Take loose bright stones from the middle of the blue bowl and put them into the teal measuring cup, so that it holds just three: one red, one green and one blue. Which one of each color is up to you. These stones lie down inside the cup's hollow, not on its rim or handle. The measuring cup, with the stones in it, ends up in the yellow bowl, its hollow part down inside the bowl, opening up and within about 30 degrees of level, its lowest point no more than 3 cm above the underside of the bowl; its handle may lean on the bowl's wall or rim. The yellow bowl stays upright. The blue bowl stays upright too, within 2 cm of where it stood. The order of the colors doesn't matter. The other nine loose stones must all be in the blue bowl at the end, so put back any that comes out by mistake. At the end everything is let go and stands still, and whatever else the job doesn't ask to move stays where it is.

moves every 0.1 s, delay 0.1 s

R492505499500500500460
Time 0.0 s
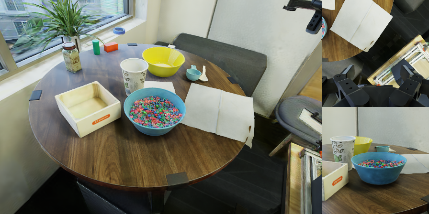C542 R588528346500600498596500527085

R484510498500500500460
R468520497500500500460
R454529495
R438539493500500500460
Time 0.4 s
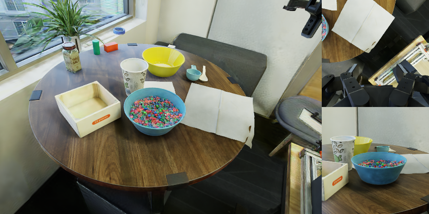C542 R584530346500600498596500527063

R427547491500500500460
R419552489500500500470
R415555488500500500470
R412556488500500500484
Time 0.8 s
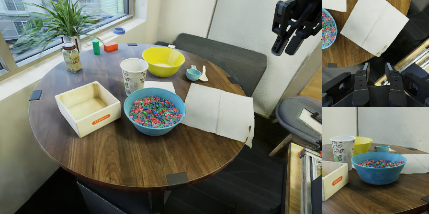C542 R568540345500600499596500527024

R411556488
R411556488
R411557488
R411557488501500500500
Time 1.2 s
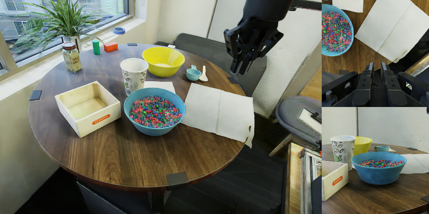C542 R547553343500600499596500527015

R411557488
R417555489
R422553489
R434548491
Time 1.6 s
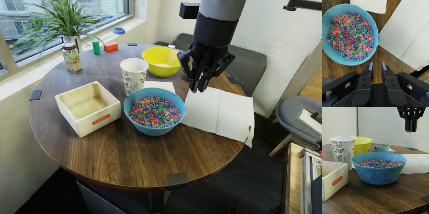C542 R526566340500600500596500527015

R444543492
R459535494
R470528496
R481519497
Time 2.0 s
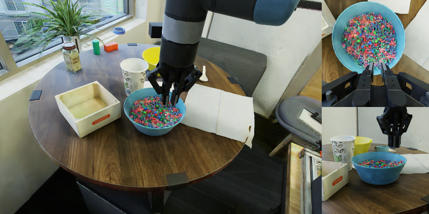C542 R511576339500600500596500527015

R489512498
R495507499
R498505499
R500503499
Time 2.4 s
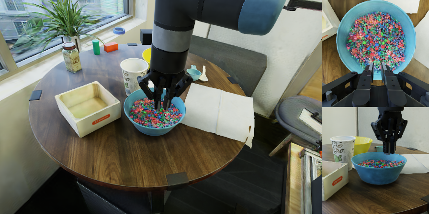C542 R508579338500600500596500527015

R500502499
hold
hold
hold
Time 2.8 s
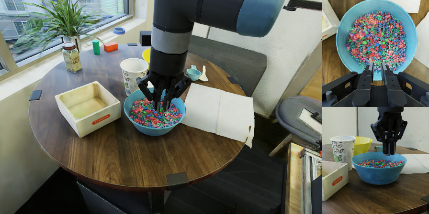C542 R508580338500600500596500527015

hold
R500502508500497500500
R499505516500495500500
R498509530500490500500
R496513542500486500500
R496515546500486500500
R496517547500486500500
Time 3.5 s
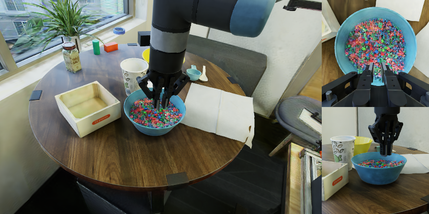C542 R507582343500600500594500534015

R497517537500490500500
R498516527500493500500
R499512517500496500500
R500508510
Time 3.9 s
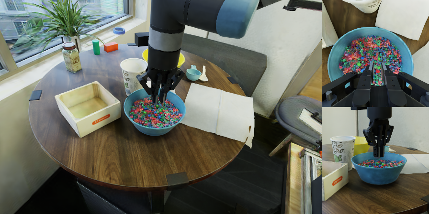C542 R506586352500600500590500543015

R500505506
R500502504
R500501503
R500500503
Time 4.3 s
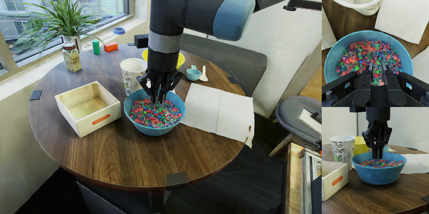C542 R506587354500600500590500544015

R500500503
R500500502
hold
hold
hold
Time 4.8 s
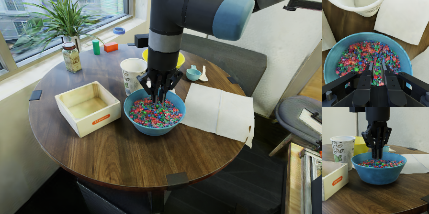C542 R506587355500600500590500544015

hold
R500505499
R500510499
R501512499
R501514499
R501512499
R501510499
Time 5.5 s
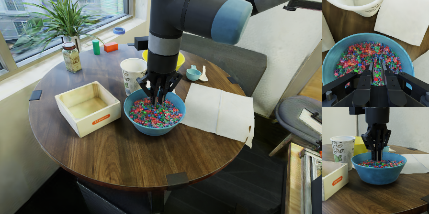C542 R506589355500600500590500544015

R501507499
R502505499
R502504499
R502503499
